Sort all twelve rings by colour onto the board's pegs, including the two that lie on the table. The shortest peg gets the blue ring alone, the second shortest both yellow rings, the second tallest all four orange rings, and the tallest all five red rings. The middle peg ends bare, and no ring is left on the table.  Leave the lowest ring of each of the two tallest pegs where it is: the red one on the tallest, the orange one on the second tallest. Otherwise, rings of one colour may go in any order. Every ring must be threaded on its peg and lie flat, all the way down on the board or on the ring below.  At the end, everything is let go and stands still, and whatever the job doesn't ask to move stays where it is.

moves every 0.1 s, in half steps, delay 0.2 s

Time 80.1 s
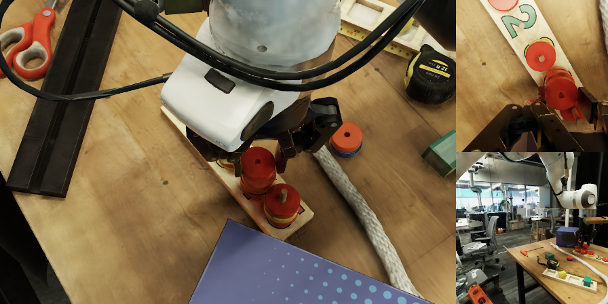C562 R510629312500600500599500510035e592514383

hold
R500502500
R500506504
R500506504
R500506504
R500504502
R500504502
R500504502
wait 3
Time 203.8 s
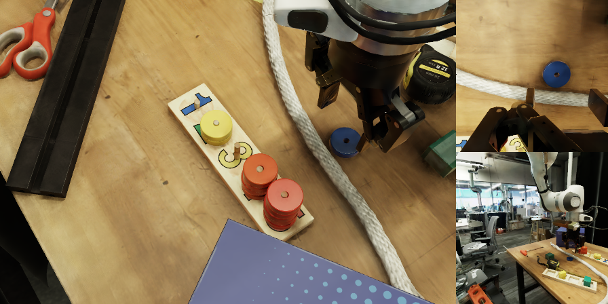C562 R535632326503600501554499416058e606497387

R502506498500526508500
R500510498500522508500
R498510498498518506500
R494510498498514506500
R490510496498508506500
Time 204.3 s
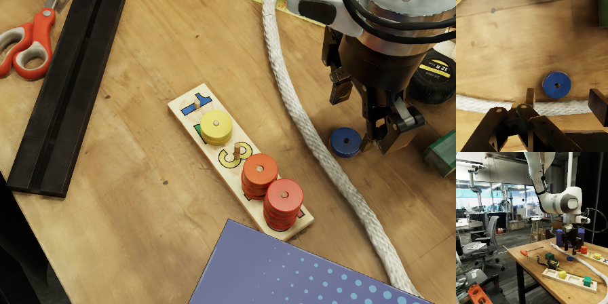C562 R537634327503600501540500408058e608496386

R488508494500506506500
R486504492500506506500
R484502490500506506500
R484502490500504506500
R484502490500504506500
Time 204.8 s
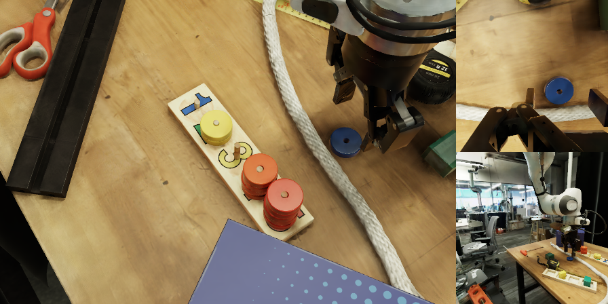C562 R538635328503600501537499407058e608496386

R484502490500504506500
R486504490500504506500
R490504492
R492506494
R494506498
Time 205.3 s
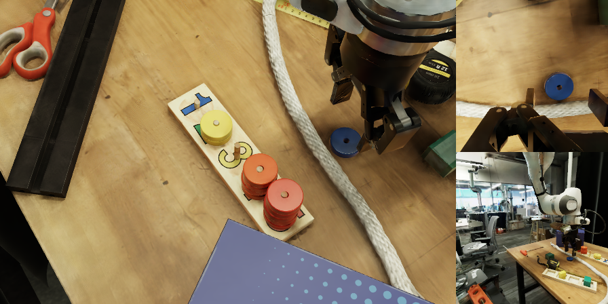C562 R537635327501600500536500407058e608496386

R494504498
R494502500
R496500500
hold
hold
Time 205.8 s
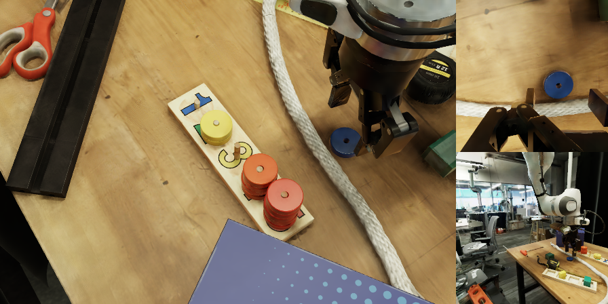C562 R536636327500600500535500406058e608497385

hold
R502504500
R502510498
R502520498
R502526496
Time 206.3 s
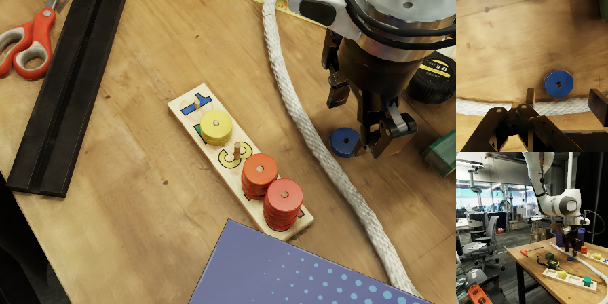C562 R536636327500600500535500406058e608497385

R502526494
R502526494
R502524492
R502522492
R502518492
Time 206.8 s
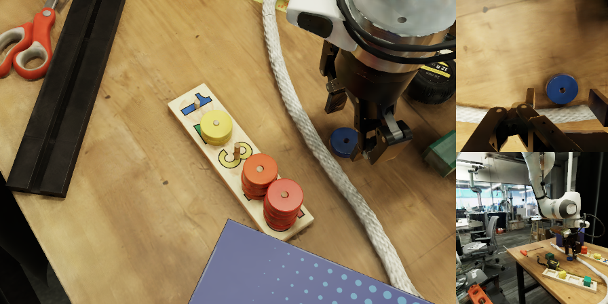C562 R536640327500600501535501406058e607499383

R502516492
R504512492
R504506492
R504504492
R504500494
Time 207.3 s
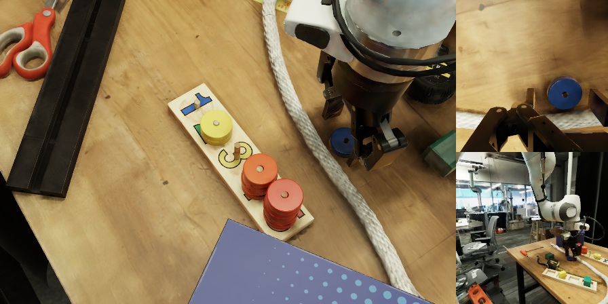C562 R536643327500600501536502407058e606501382

R504500494
R504500494
R504500494
R504500496
hold
hold
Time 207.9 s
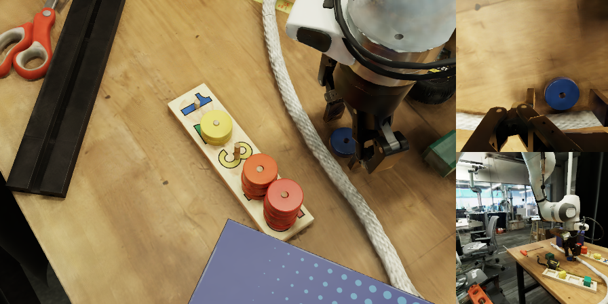C562 R536643326499600501536501407058e606501381

hold
hold
R502500500500500500460
R502500500500498500460
R502500500500498500460
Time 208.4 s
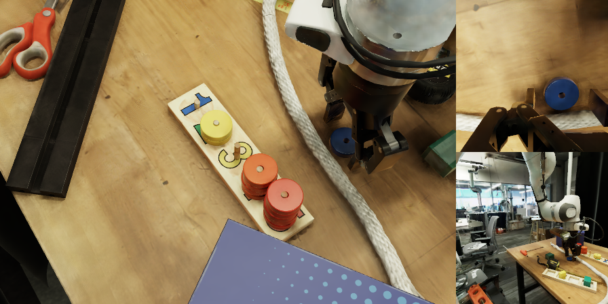C562 R536643326500600501535501406056e605501382

R502500500500498500460
R500500502500498500462
R500500502500498500464
R500500502500498500464
R500496502500498500464
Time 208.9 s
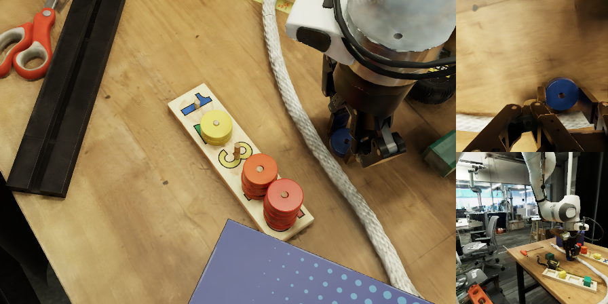C562 R536643326500600500535500406036e605501382

R500490502
R500480502
R500468502
R496448502500494500490
R494430506500488498490
R486426512502476498490
R478426516502466498490
R468436519504458498490
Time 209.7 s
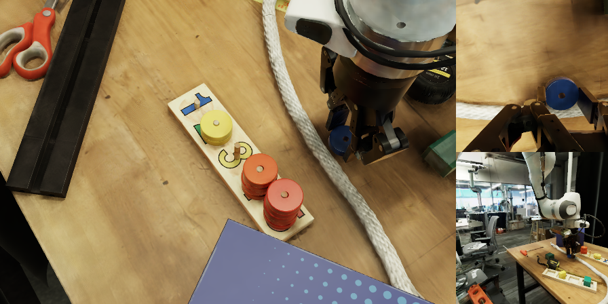C562 R535639325499600499538499408036e606499383

R462444521504454498490
R454454521504452498490
R448460521504450498490
R442466521506450498490
R436470519506450498490
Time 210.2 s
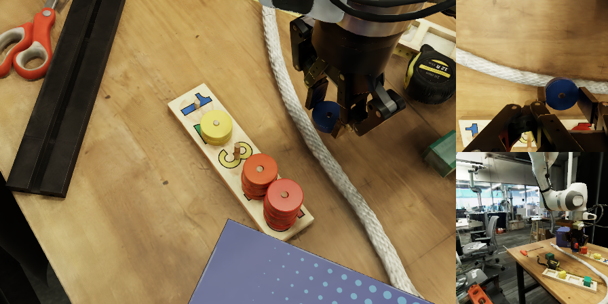C562 R529630326499600498558499418036e606496388

R430478517506452498490
R426488515506452498490
R424496515506452498490
R422502515506450500490
R422506515504450500490
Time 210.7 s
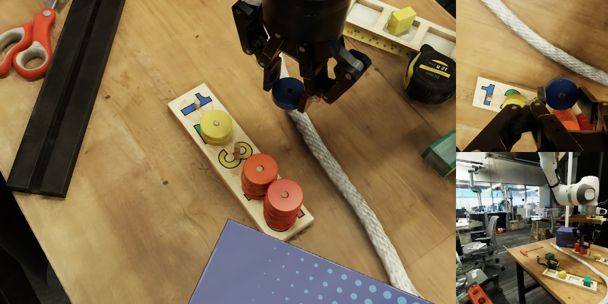C562 R518624330500600498579499439036e601497391

R424510515504450498490
R428512513504452498490
R430516513506452498490
R434520511506452500490
R438522511506452500490
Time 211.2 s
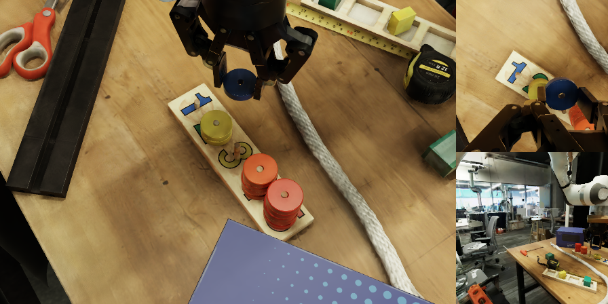C562 R504624333500600498595500468036e593504393

R446526511504450500490
R452528511504450498490
R466522509504464498490
R474524508506474498490
R482524506506480500490
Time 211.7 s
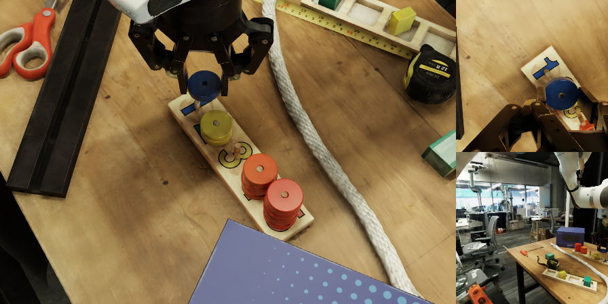C562 R495628335500600498600500497036e587511394

R488524506506484500490
R490520506506486500490
R490518508504492500490
R492518508504494500490
R492518508
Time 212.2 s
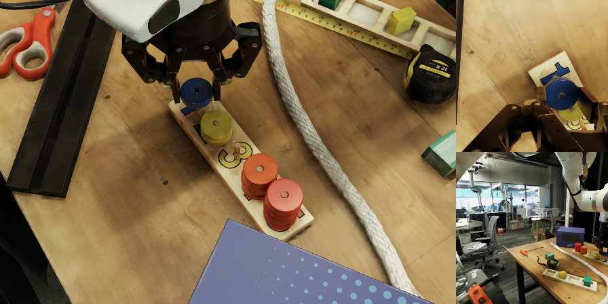C562 R494633335500600498600500508036e584515394

R494518506
R492516504
R492512502
R490508502
R488504502
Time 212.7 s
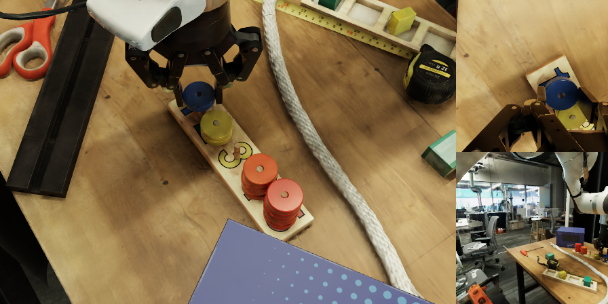C562 R494635336502600499600499509036e584516394

R488502502
R488502502
R492504502
R494504502
hold
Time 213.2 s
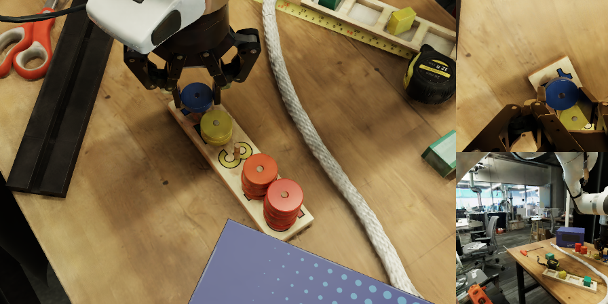C562 R493636336501600500599499510036e583517394

hold
hold
hold
hold
hold
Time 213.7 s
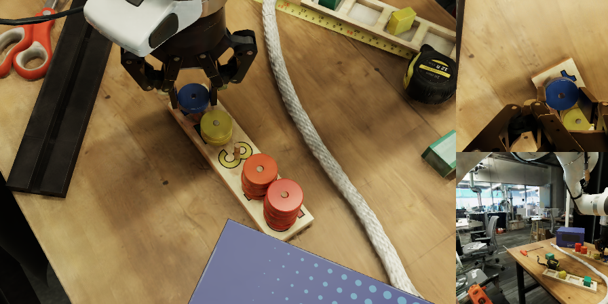C562 R493636336500600500599500511036e583518394

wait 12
R504502502
R506506502
R506506502
R506506502
R504506502
R504504500
hold
hold
hold
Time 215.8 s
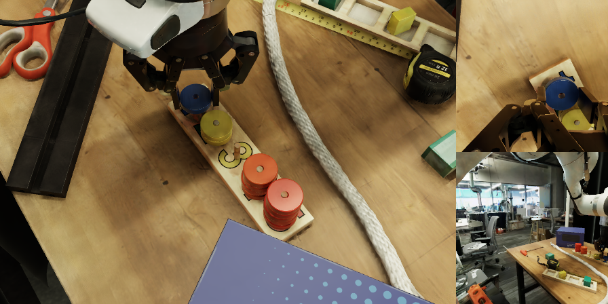C562 R493637336501600500599499510036e583518394

hold
hold
R498502500
R496502498
R496502500
R496502500
R496502498
R496502498
R496502498
R496502500
hold
hold
hold
R500504500
R500504502
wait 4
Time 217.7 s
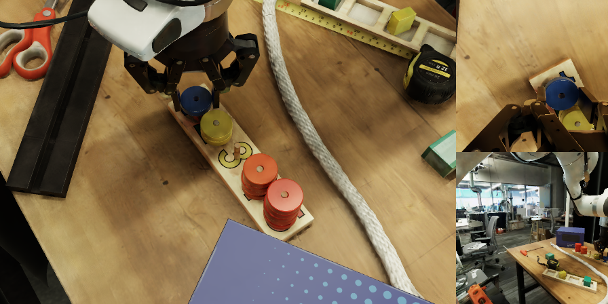C562 R493638336500600500599500510036e583518393

hold
R498504500
R498508498498500504490
R496512498
R498514498
R500510500500500500490
R500506502502500496490
hold
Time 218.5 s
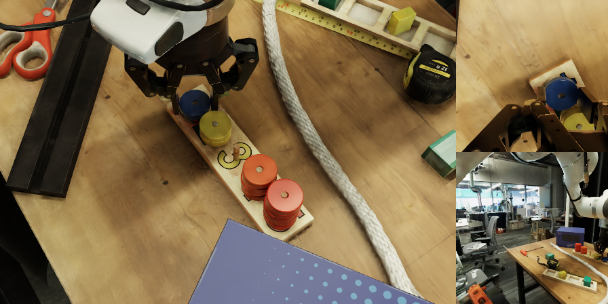C562 R493639336499600499599501510036e583518393

hold
hold
hold
hold
hold
R498500498500500500522
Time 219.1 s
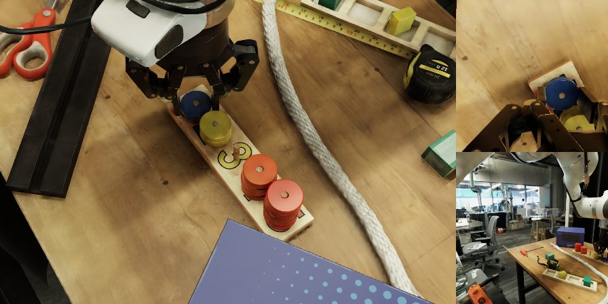C562 R493640336500600500599500510036e582519393

R500500498500500500522
R502494500500500500522
R502488500500500500515
R502476500500500500507
R504466500
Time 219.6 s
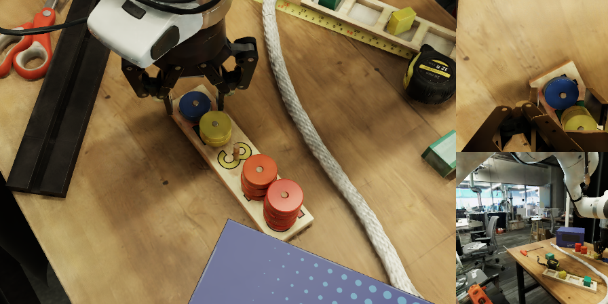C562 R493640336500600500599500510050e582519393

R510442504
R516422506
R528398512
R540384519
R548394523
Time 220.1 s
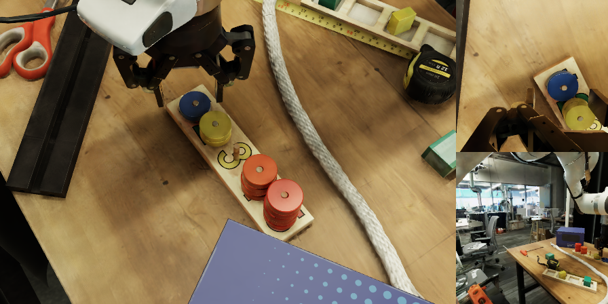C562 R491634336500600500599500510058e583517394

R554410525
R552434523
R550454521
R544470517
R540478513
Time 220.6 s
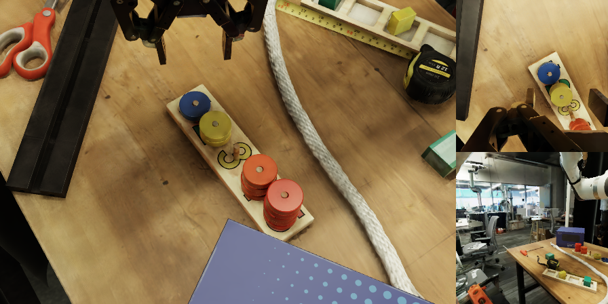C562 R494617338499600501599501511058e588507396

R534484509
R530486507
R526488504
R526488504
R524490504
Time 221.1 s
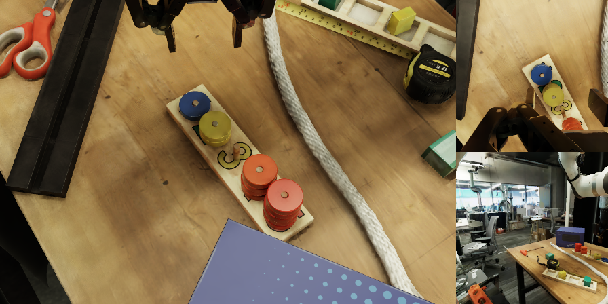C562 R496615339499600502599501511058e591504398

R524488502
R522490502
R516494502
R510498502
R502504500
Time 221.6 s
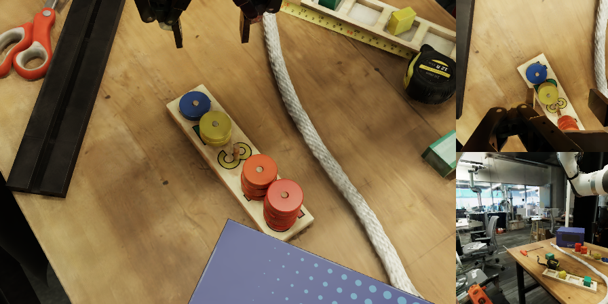C562 R498613340500600501599500510058e592502398

R498506498
R494506496
R494504496
R494502496
R494502496
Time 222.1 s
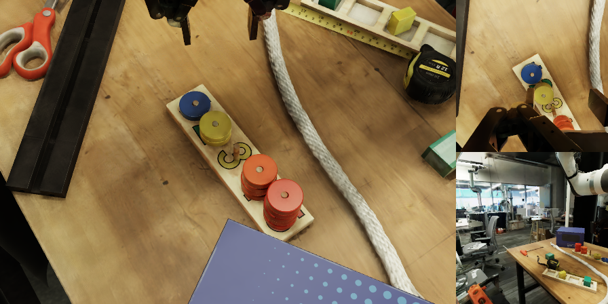C562 R500613340501600500600499510058e593500399

R494502498
R496502498
R496502498
R496502498
R496502498
R496502498
R496502498
R496502498
R496502498
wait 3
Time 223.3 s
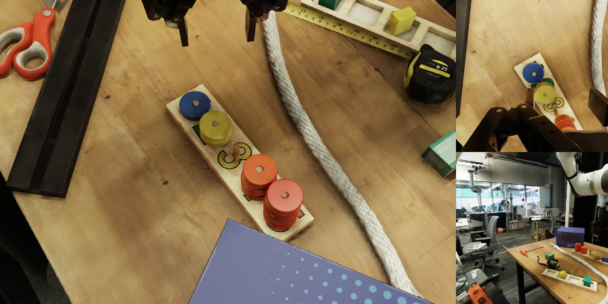C562 R499614340500600500600500510058e592501399

hold
hold
hold
hold
hold
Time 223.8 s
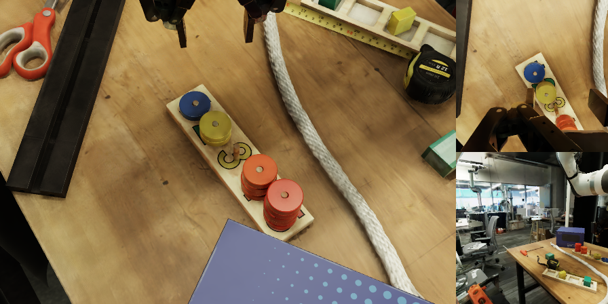C562 R499614340500600500599500510058e592501399

hold
hold
hold
hold
hold
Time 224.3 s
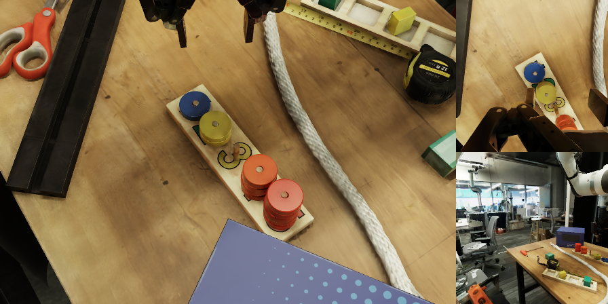C562 R499614340500600500599500510058e592501399

hold
hold
hold
hold
hold
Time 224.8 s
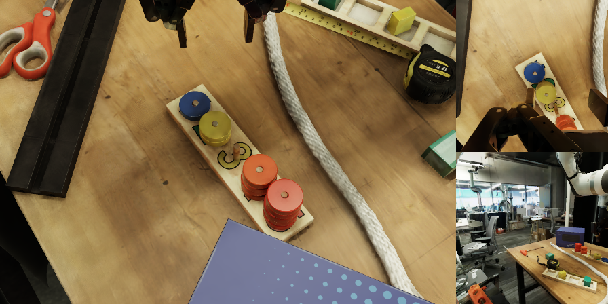C562 R499614340500600500599500510058e592501399

done
